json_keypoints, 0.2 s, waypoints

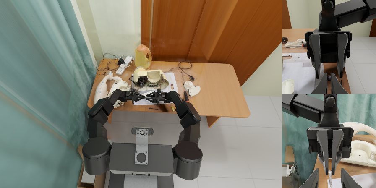R 518 -21 130, -1 100 0, 100 1 0, 28. L 519 4 129, 0 -100 0, -100 0 0, 5. Camera -139 -5 1194, 54 3 -84, 4 -100 0
{"right": {"points": [519.7, -141.2, 130.2, 494.3, -21.5, 130.4, 542.6, -21.0, 130.4]}, "left": {"points": [518.6, 124.1, 129.9, 506.2, 4.1, 129.4, 530.9, 4.1, 129.5]}}

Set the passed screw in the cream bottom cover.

{"right": {"points": [519.8, -142.1, 128.7, 494.0, -22.3, 128.3, 543.9, -21.9, 128.3]}, "left": {"points": [518.6, 124.1, 129.7, 508.3, 4.1, 129.5, 528.8, 4.1, 129.5]}}
